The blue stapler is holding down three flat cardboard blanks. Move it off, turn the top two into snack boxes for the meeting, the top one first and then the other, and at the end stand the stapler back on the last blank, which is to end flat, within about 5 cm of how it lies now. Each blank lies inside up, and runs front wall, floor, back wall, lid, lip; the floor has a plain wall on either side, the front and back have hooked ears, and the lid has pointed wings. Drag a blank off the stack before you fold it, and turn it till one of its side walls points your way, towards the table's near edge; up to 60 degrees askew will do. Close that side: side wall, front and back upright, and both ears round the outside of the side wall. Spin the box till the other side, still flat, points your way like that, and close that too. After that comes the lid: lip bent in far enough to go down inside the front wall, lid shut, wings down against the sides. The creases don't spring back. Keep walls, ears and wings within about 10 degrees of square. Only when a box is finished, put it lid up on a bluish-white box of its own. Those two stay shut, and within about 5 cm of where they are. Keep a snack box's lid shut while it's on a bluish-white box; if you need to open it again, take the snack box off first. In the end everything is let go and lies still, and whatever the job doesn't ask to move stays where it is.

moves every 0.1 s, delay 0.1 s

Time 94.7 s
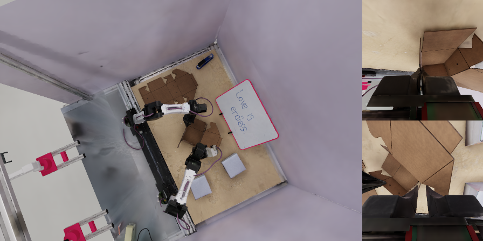C584 R531846231544585530533516407028 L511861272497595468592490462002

R479463523524512493500 L493501512509498505498
R478465522524512494514 L495501510507499503498
R475466522524512495514 L496502508506499502498
R466467522524512495511 L498502505504500501498
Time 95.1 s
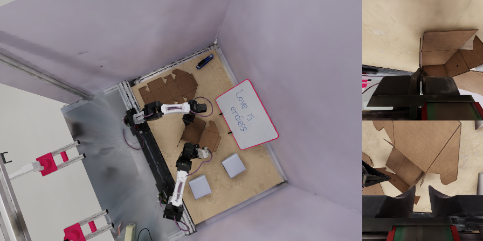C584 R521846233549581533527521406038 L509861274494596472593495463002

R472466522523509496500 L499501503
R474468522523511497513
R474470522524512497513
R469472523524512497509
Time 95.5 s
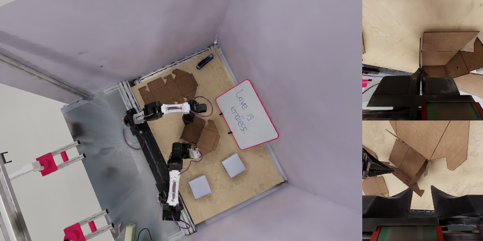C584 R509847235554576536522528407056 L508862275492597476593498464002

R462477525523512498505
R464482527523513499505
R467487528521514499500
R469490529521513500505
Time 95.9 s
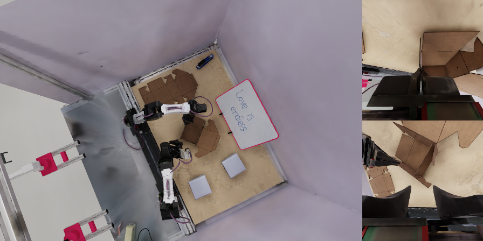C584 R498848238558571539519535408064 L508862275492597476593498464002

R474487530521512500505
R482482528520511501500
R491483526518508501500
R498483524517506502500
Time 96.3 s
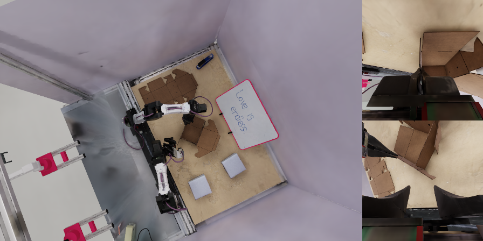C584 R488856241563568538512540409069 L508862275492597476593498464002

R500485523515504502500
R500484521514503502500
R501487519512503501500
R502487517512502501500
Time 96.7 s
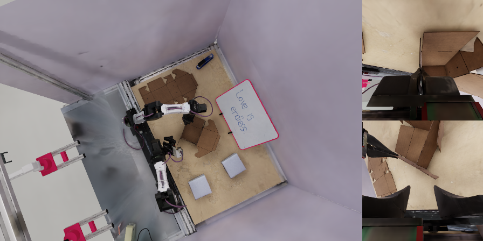C584 R488858243563567539510543410069 L508862275492597476593498464002

R502487517512502501500
R502488516512502501500
R502487518511502501500
R503487518511502501500
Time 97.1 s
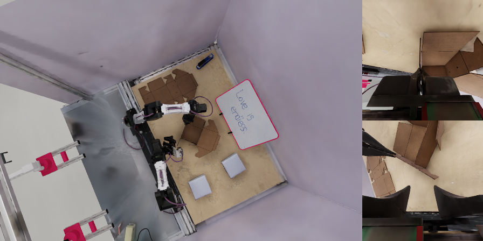C584 R488861244563566540509544411069 L509862275493597476593498464002

R503484517511502501500
R503481516511502501500
R502479516511502501500
R502478516510501501500
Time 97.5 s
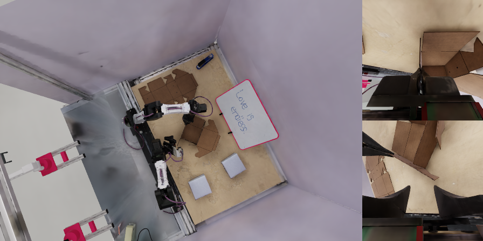C584 R488862244563566540509545411069 L509862275493597476593498464002

R502479515510501501500
R502479515510501501500
R501480513509501500500
R501481511507501500500
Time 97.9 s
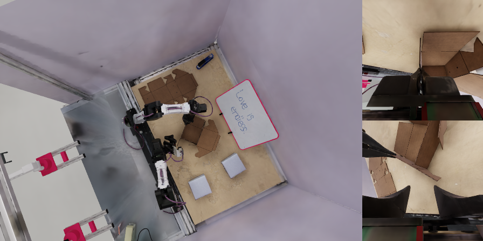C584 R488862246563565541508548412069 L509862275493597476593498464002

R500483508506500500500
R499485506504500500500
R499489505503500500500
R499494503
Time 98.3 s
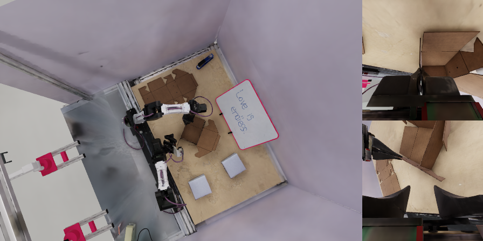C584 R489859247564563544508551415069 L509862275493597476593498464002

hold
R500503498
R500503498
R500503498
R500503498
R500503498
R500503498
R499503499
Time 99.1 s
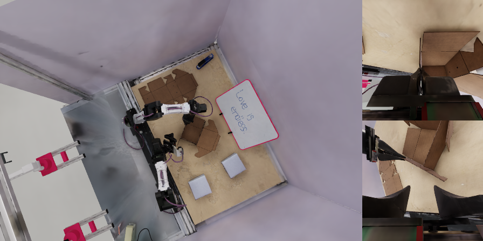C584 R489856249564562545508553416069 L509862275493597476593498464002

R499503499
R499502500
R499502500
hold
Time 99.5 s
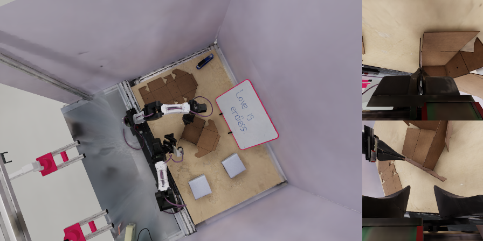C584 R489857248564563545508553415069 L509862275493597476593498463002

R499502500
R500502500
R510502498500504502500
R520503496500508504500
R530503494500512506500
R535503492500515507500
R534504491498515509500
R533504490496515509500
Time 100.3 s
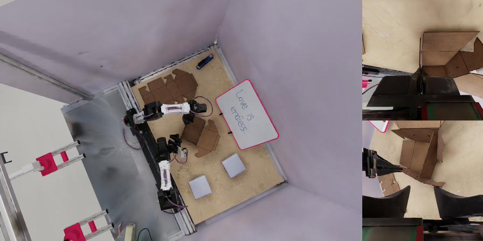C584 R498857247567564537497552415069 L509862275493597476593498463002

R529507490491515510500
R524511489488515511500
R515517488483514513500
R509521485479514514500
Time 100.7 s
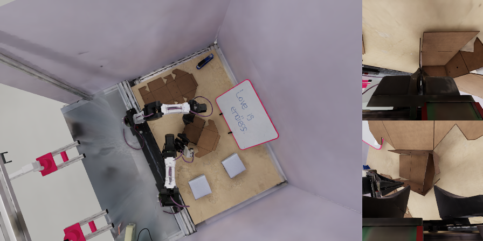C584 R509856247568570523481547414069 L509862275493597476593498464002

R505525484475512514500
R503527481472510514500
R502529478471507513500
R501527477471505512500
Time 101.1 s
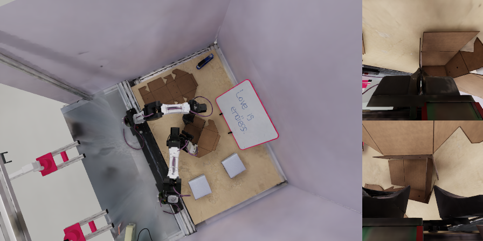C584 R513861248562579502468527409069 L509862275493597476593498464002

R498520477477503510500
R499514478483502508500
R500508477488501506500
R503505482492501505500
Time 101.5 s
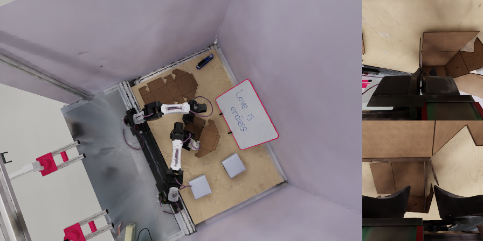C584 R514866246557581486464510407069 L509862275493597476593498464002

R505506486493501505500
R505507487494501505500
R502507488495500504500
R500507490495500504500
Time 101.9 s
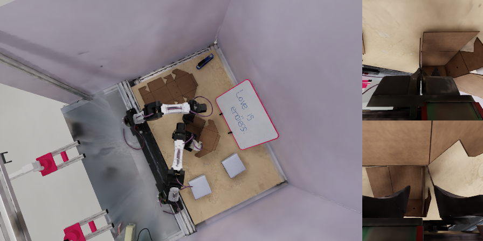C584 R517866244556581482463505407069 L509862275493597476593498464002

R498507490496500504500
R498507491496500504487
R498507491496501504487
R497507491497501504490
